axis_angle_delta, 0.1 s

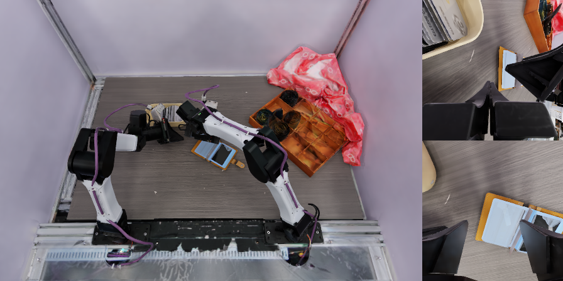R 376 12 50, 50 -9 -86, -25 -97 -5, 88. L 381 112 37, 42 -80 -43, -30 -57 77, 0. Camera -158 -29 966, 49 1 -87, -1 -100 -2

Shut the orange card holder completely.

right position: -0.4 -1.1 -0.7; rotation: -0.43 0.25 -0.87 10.2; gripper: 8.8
